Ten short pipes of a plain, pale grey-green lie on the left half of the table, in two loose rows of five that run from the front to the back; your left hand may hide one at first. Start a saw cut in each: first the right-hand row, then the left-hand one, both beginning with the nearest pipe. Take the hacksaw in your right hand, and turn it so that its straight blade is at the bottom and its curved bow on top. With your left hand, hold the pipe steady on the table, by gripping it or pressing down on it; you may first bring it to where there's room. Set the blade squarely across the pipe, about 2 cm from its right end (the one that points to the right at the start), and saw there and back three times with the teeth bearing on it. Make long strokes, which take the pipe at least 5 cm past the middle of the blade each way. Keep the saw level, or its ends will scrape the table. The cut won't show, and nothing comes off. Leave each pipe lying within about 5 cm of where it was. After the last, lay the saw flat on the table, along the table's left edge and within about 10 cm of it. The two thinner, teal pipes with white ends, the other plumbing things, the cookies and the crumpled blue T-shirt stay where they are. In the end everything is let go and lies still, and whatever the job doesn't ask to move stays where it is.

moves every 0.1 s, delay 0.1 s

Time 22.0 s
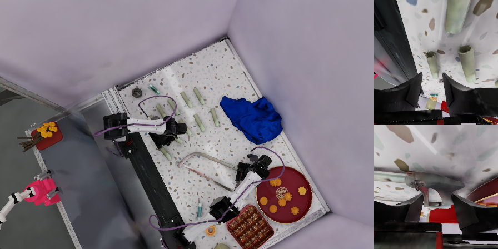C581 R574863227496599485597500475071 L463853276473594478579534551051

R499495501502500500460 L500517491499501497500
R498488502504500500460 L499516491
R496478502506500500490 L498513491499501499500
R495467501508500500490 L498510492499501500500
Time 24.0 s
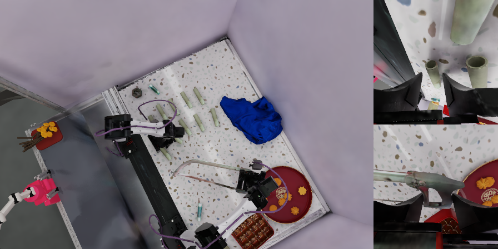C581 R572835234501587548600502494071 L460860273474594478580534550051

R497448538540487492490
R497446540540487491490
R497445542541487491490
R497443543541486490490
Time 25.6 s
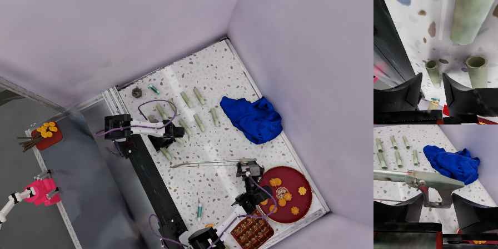C581 R570825257494529595599489509071 L460860273474594478580534550051

R485468512514489496490
R485473510512490497490
R486475509511490496490
R487476508511491496490
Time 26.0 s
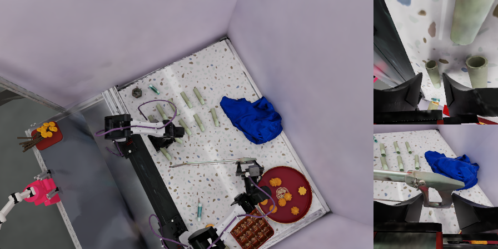C581 R569823258493525597599488510071 L460860273474594478580534550051

R488475508510491496490
R489474507510491496490
R490474507510491496490
R490474507510491496490
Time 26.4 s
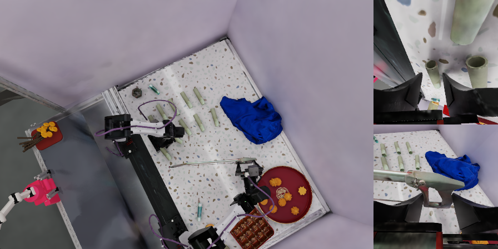C581 R569823258492524597599488511071 L460860273474594478580534550051

R490475507510492496490
R492478506508493496490
R495483504506495496490
R497488502504497497490
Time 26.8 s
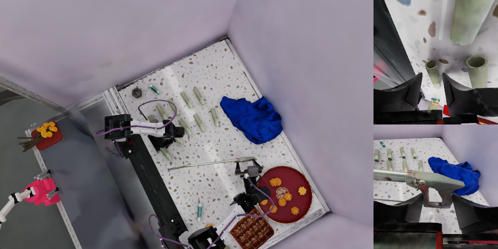C581 R567820260487518597598487516071 L460860273474594478580534550051

R500491501502499497490
R502494500
R503496499
R503497499
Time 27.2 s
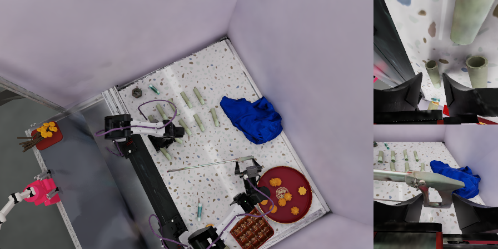C581 R566818260484516597597486518071 L460860273474594478580534550051

R503497499 L500502500500500500460
R503497499 L500503500500500500460
R503497499 L500505500500500500461
R503497499 L500506500500500500475
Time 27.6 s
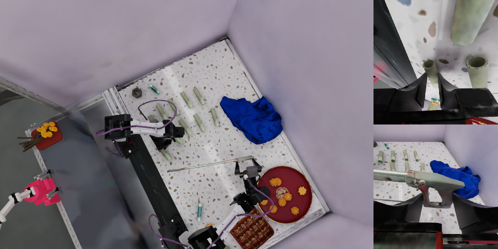C581 R566818260484516597597485518071 L460860273474594478580534550026

R503497499 L500506500500500500475
R503497499 L500506500500500500475
R503498500 L497498502500501502490
R503498500 L494490503500501505490
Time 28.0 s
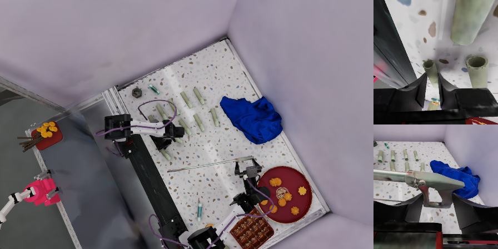C581 R565818260484516597597485518071 L460860273474594478580534550026

R503499501 L499479506500501504490
R502499501 L504468508500502504490
L521464510502503498490
L530466511503505494490
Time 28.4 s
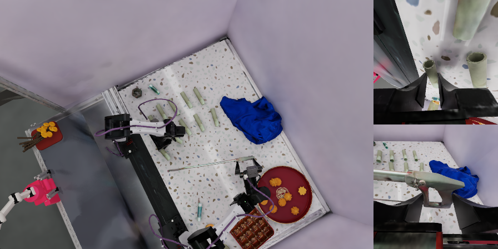C581 R566817260485516598597484517071 L461855273472593477579536549026

L535476508504508492490
L538484506505510491490
L540490504505511491490
L542491502506511490490
